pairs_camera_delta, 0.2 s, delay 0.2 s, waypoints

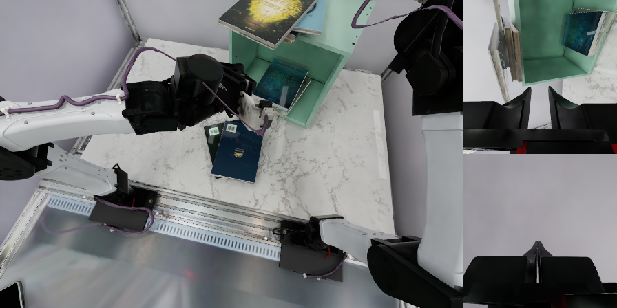R 390 -217 283, 78 -56 26, 2 -40 -92, 0. L 23 -188 503, 68 -48 56, -13 67 73, 28. Camera 717, 0 -42 -91

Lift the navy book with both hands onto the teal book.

R: position x=-66 y=+46 z=+75 rotation rx=-6.4 ry=-9.6 rz=-4.9 grip=+8 | L: position x=+44 y=+26 z=+143 rotation rx=-27.8 ry=-1.3 rz=+5.7 grip=-22
